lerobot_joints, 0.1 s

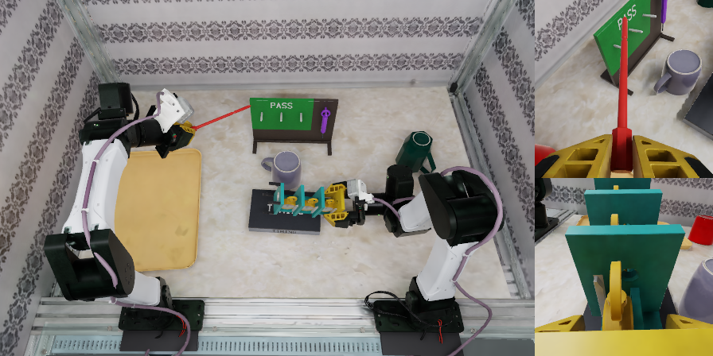R joints 9 105 23 56 -78 -32, 253 -103 95, 4 99 -10, 99 -3 12, 51. L joints 6 82 76 -46 44 51, 364 229 266, 53 -62 -58, -82 -55 -15, 12. Camera -185 17 963, 51 3 -86, 1 -100 -3
{"right_j1.pos": 8.6, "right_j2.pos": 104.8, "right_j3.pos": 23.3, "right_j4.pos": 56.2, "right_j5.pos": -78.3, "right_j6.pos": -31.6, "right_grip.pos": 55, "left_j1.pos": 5.9, "left_j2.pos": 81.7, "left_j3.pos": 76.5, "left_j4.pos": -46.0, "left_j5.pos": 43.6, "left_j6.pos": 51.1, "left_grip.pos": 13}

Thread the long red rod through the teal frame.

{"right_j1.pos": 8.6, "right_j2.pos": 104.8, "right_j3.pos": 23.3, "right_j4.pos": 56.0, "right_j5.pos": -78.3, "right_j6.pos": -31.6, "right_grip.pos": 40, "left_j1.pos": 10.0, "left_j2.pos": 83.2, "left_j3.pos": 79.1, "left_j4.pos": -69.2, "left_j5.pos": 51.6, "left_j6.pos": 78.8, "left_grip.pos": 0}
